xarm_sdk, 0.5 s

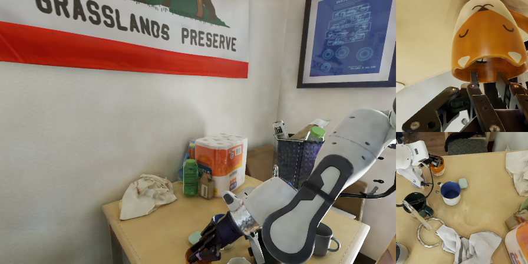R 644 281 99, 47 57 -67, -76 65 2, 29. Camera 257 577 573, 77 -60 -21, -61 -79 2
arm.set_servo_cartesian([644.0, 280.8, 98.9, 178.2, 47.5, -132.0])
arm.set_gripper_position(278)

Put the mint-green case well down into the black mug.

arm.set_servo_cartesian([643.1, 279.9, 98.3, 177.9, 47.2, -132.4])
arm.set_gripper_position(285)
